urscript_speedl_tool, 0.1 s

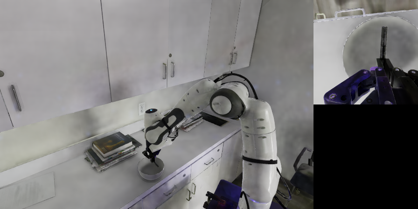R -26 746 890, 2 100 2, -83 3 -56, 9. Camera 859, 0 38 92, 100 0 0

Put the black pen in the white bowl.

speedl(in_tool([0.000, 0.000, 0.000, 0.00, 0.00, 0.00]), a=5)
rq_move(255)
